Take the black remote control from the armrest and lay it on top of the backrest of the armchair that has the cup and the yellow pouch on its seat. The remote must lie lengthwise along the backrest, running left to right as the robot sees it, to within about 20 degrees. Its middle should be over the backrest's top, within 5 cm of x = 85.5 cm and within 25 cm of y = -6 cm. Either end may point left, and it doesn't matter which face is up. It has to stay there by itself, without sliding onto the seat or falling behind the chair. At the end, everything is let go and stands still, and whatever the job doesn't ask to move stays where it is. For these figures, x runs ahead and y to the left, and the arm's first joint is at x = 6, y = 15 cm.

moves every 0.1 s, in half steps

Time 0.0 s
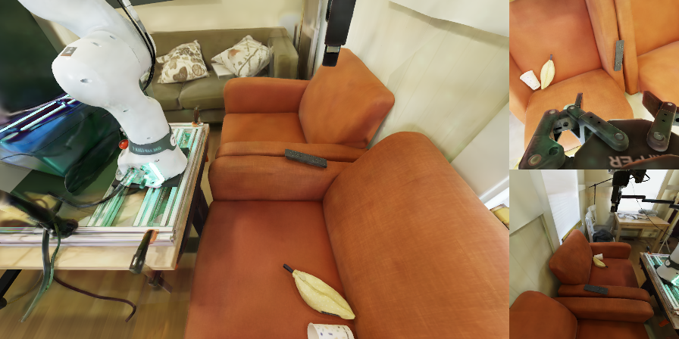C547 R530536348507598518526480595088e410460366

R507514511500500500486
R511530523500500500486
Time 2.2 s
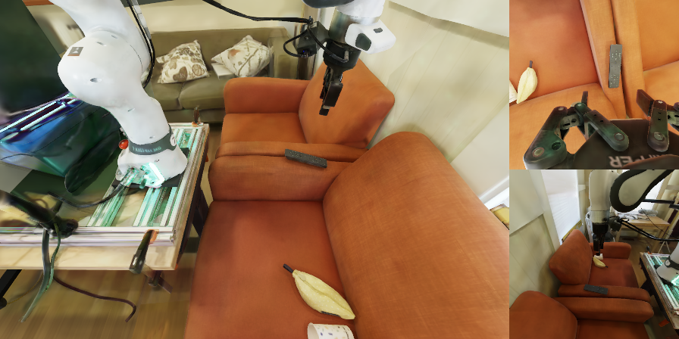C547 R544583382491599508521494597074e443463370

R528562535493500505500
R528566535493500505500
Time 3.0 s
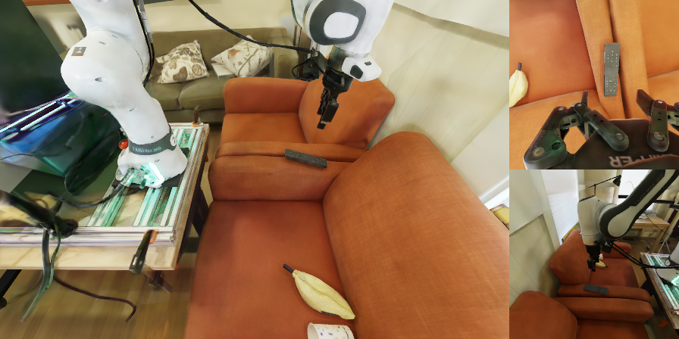C547 R548603392485599504520499598074e461470373

R523570529493500505500
R523574529494500503500
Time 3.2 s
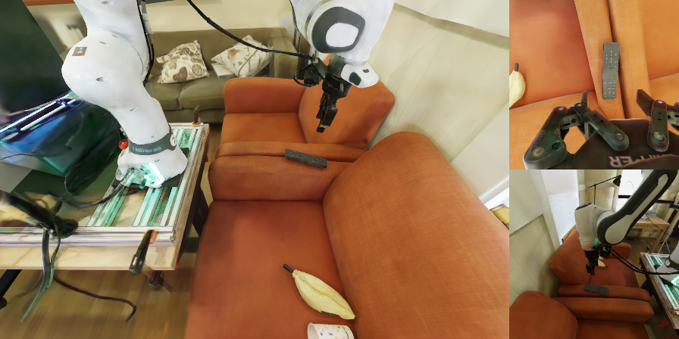C547 R549608394483599502519501598074e465473374

R521584531494500503500
R517568524494500503500
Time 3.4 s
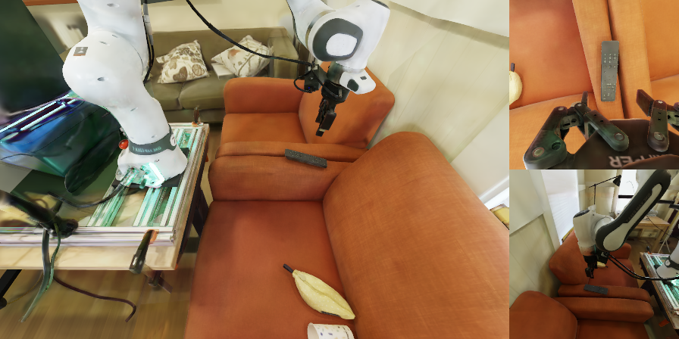C547 R549614396482598501519502598074e469475376

R514566520
R514560516
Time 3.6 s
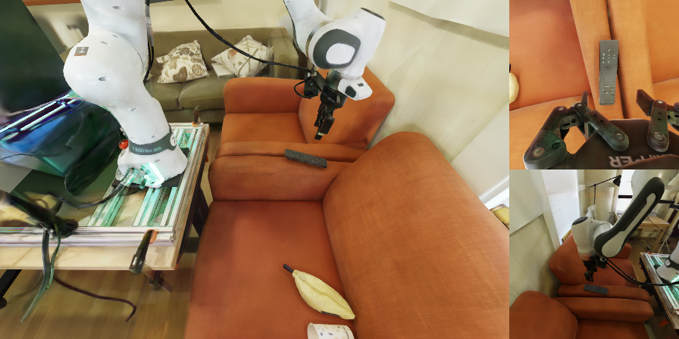C547 R550619398481598501518503598074e473478377

R513556512
R511550511
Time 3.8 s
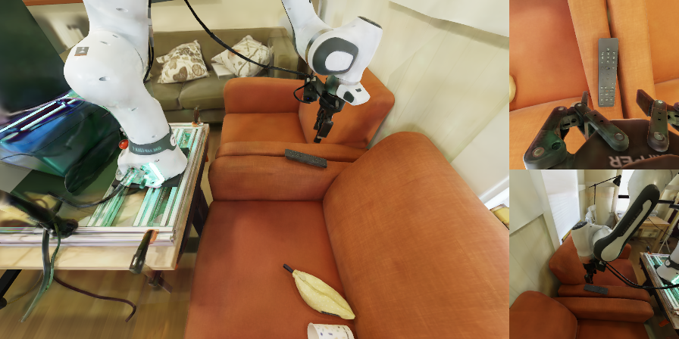C547 R550623399481598501518503598074e475480377

R509542509
R509534507
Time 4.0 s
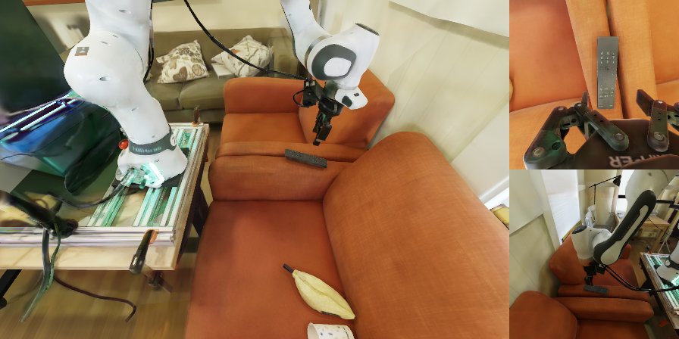C547 R550626399481598501518503598074e477482378

R507526505
R508522503
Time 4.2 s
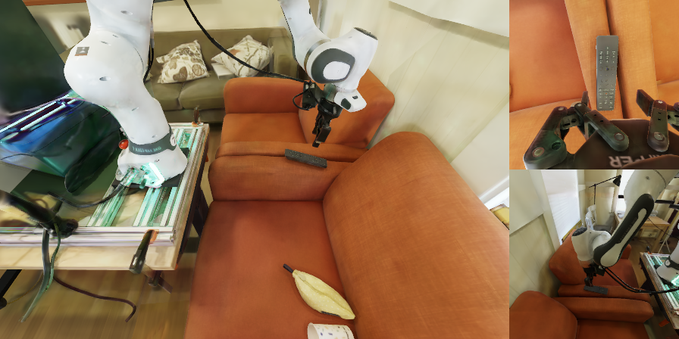C547 R550628400481598501518503598074e478483378

R506520503
R506520503
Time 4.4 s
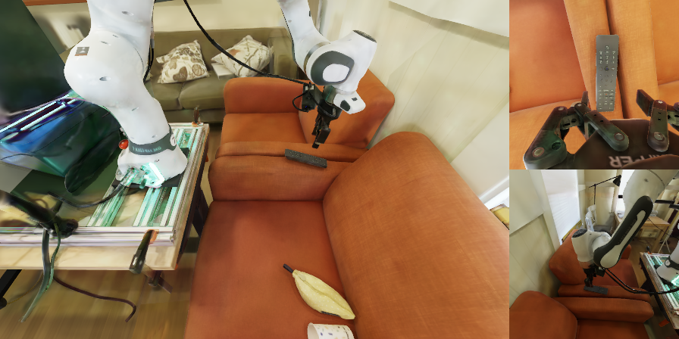C547 R550629400481598501518503598074e479484378

R504520500
R504516500
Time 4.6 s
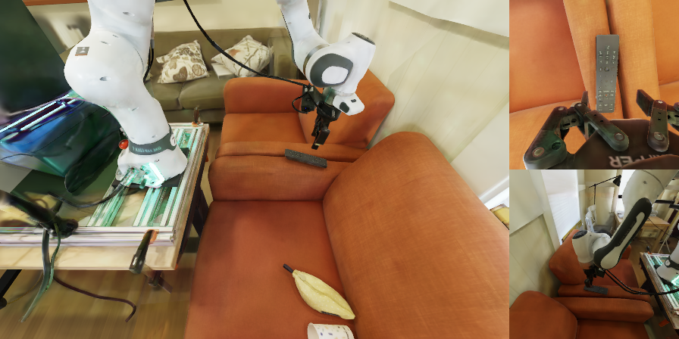C547 R550631400481598501518503598074e479484378

R506510501
R506506501
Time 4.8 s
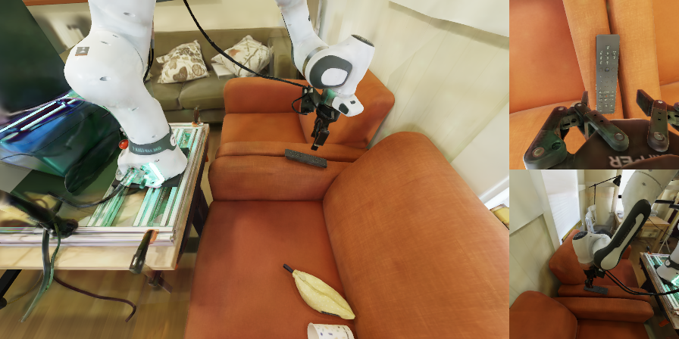C547 R549632400481598501518503598074e480485378

R508502501
R506500499
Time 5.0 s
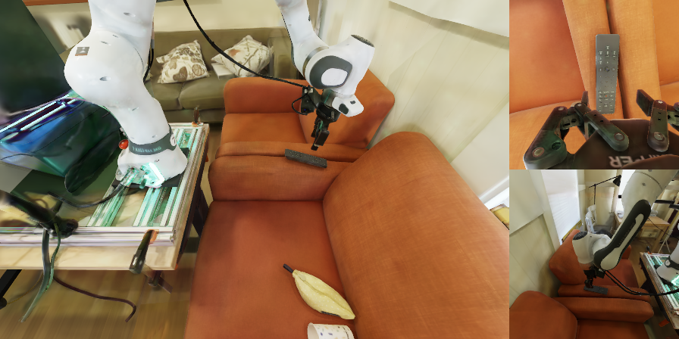C547 R550632400481598501518503598074e480485378

R506500499
R506500499
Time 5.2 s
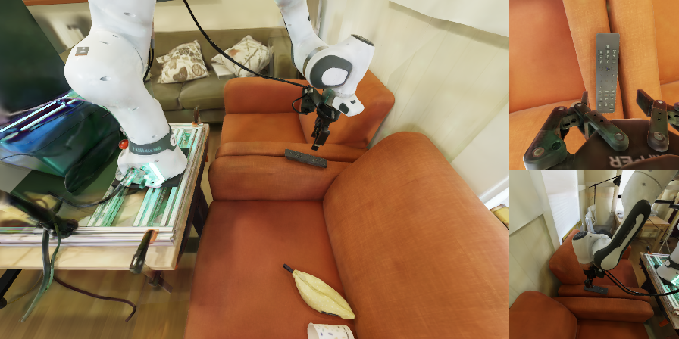C547 R550632400481598500519504598074e480485379

R504502500
hold
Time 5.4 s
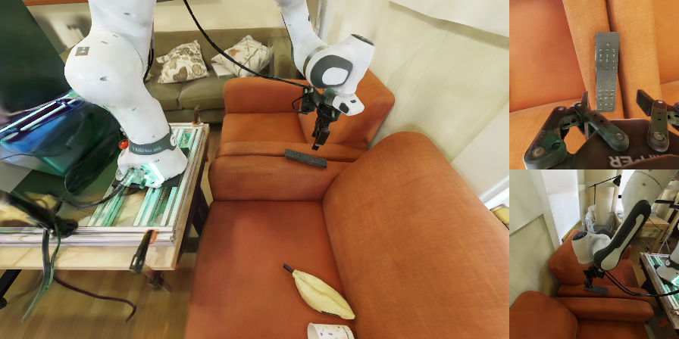C547 R550632400482598500519504598074e480485379

hold
hold
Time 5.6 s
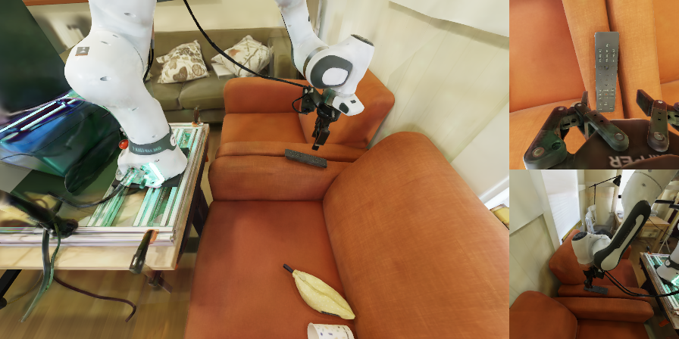C547 R550632400482598500519504598074e480485379

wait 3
R492528497
R486556498498498500500
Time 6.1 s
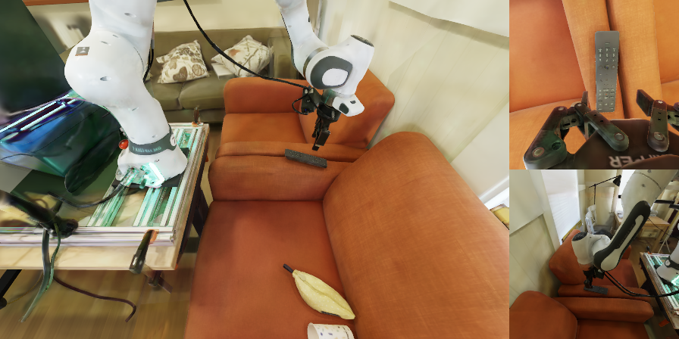C547 R550633400482598499519504598074e481486379

R484562498
R480570500
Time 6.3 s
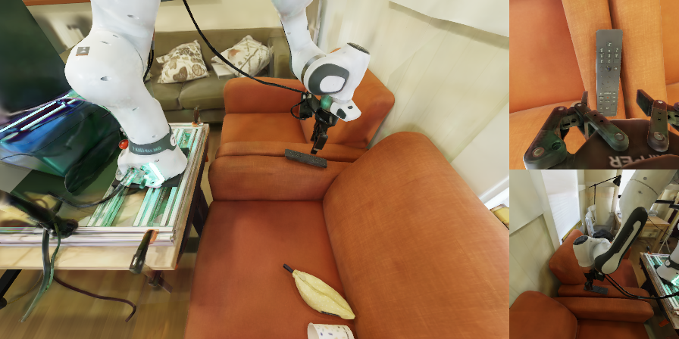C547 R549638400482598499518505598074e483488380

R480564500
R484556500
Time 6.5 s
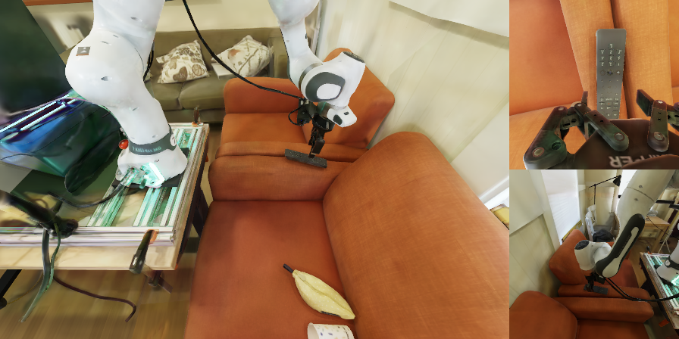C547 R548643400482598499518505598074e485491380

R486546498
R488538499
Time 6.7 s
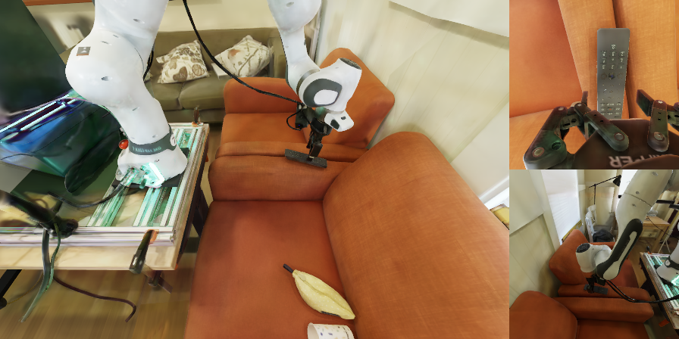C547 R547647400482598499518505598074e486493381

R492530499
R494518499
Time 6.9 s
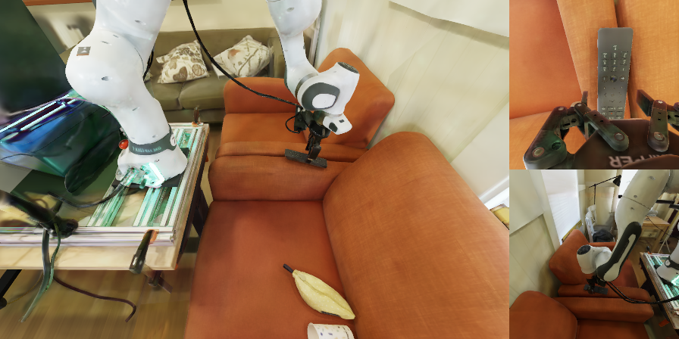C547 R546649400482598499518505598074e487494381

R496514500
R496514500
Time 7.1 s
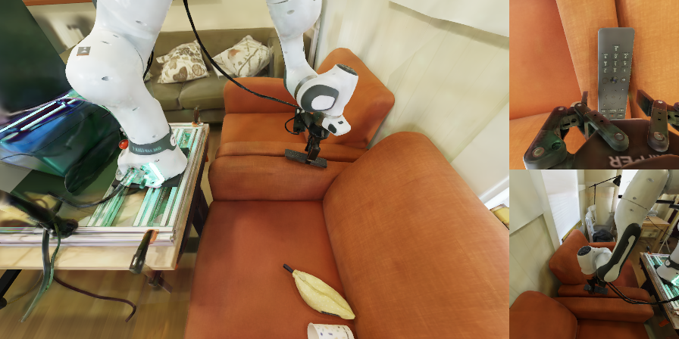C547 R546650400482598499518505598074e488495381

R496516500
R496518500
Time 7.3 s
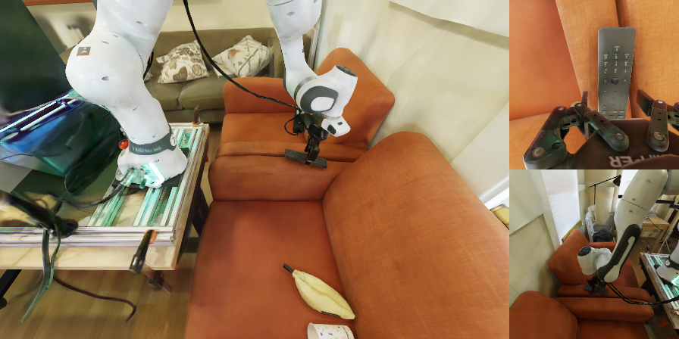C547 R546651400482598499518505598074e488495381

R496518500
R498512500500498500490
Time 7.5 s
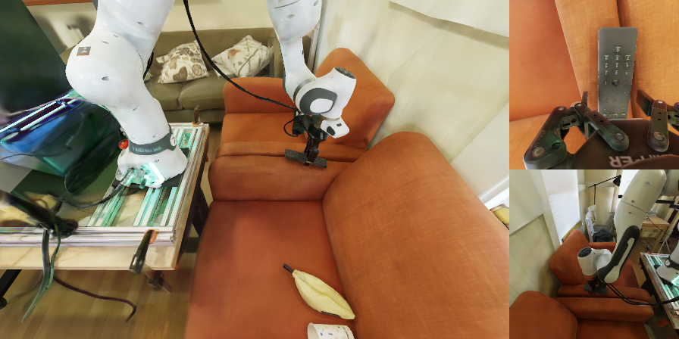C547 R546653400482598499518505598073e488496381

R500508500500498500490
R500502500500500500493
